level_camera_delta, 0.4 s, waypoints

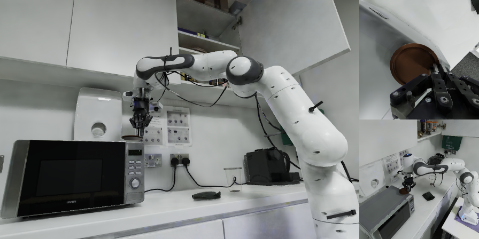R -171 -173 837, -5 100 0, 85 4 -52, 8. Camera 124, 1 -27 96, 100 5 0

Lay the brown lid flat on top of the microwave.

R466502496503486499492
